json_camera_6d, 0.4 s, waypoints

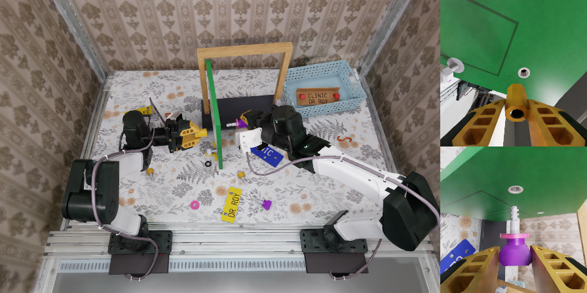R 75 -71 872, -65 -34 68, -9 -86 -51, 33. L -72 -39 864, 100 -9 2, -5 -80 -60, 24. Camera 950, -3 -49 -87
{"right": {"position": [0.075, -0.071, 0.872], "rotation": [-0.756, 0.391, -0.525, -0.090, -0.856, -0.508], "gripper": 0.033}, "left": {"position": [-0.072, -0.039, 0.864], "rotation": [-0.070, -0.592, 0.803, -0.054, -0.802, -0.595], "gripper": 0.024}}

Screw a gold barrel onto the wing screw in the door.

{"right": {"position": [0.076, -0.071, 0.873], "rotation": [-0.756, 0.393, -0.522, -0.093, -0.855, -0.510], "gripper": 0.000}, "left": {"position": [-0.066, -0.054, 0.868], "rotation": [-0.121, -0.598, 0.793, -0.069, -0.791, -0.607], "gripper": 0.000}}
